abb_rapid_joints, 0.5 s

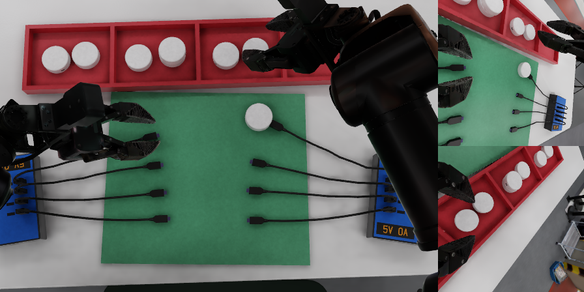R joints -57 -12 43 -53 -10 46 40, 660 -67 68, 38 48 -79, 77 -64 -1, 59. L joints -41 45 -54 -85 22 21 -49, 497 116 44, 17 -70 -70, -97 -23 0, 33. Camera 298 4 842, 21 -1 -98, 1 -100 1
T_ROB_R: MoveAbsJ [-56.7,-12.2,42.7,-53.1,-10.1,45.6,39.5], vmax, fine, tool0;
T_ROB_R: g_MoveTo 59.0;
T_ROB_L: MoveAbsJ [-40.8,45.3,-54.0,-85.2,21.6,20.6,-49.3], vmax, fine, tool0;
T_ROB_L: g_MoveTo 32.6;

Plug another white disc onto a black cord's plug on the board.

T_ROB_R: MoveAbsJ [-57.2,-13.0,44.0,-53.3,-11.1,45.4,39.0], vmax, fine, tool0;
T_ROB_R: g_MoveTo 60.9;
T_ROB_L: MoveAbsJ [-39.0,47.3,-52.8,-83.9,22.9,16.2,-49.8], vmax, fine, tool0;
T_ROB_L: g_MoveTo 32.9;
